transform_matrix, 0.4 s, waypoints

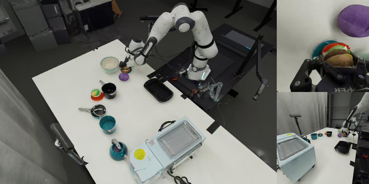R 433 -453 27, 21 -23 -95, 90 -34 28, 76. Camera 1163 501 1219, -42 -45 -79, -73 68 0
matrix: 0.385 0.899 0.209 0.433 0.912 -0.337 -0.233 -0.453 -0.139 0.281 -0.950 0.027; gripper: 0.076

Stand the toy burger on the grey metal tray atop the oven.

matrix: 0.385 0.899 0.209 0.432 0.912 -0.336 -0.235 -0.452 -0.141 0.281 -0.949 0.046; gripper: 0.036
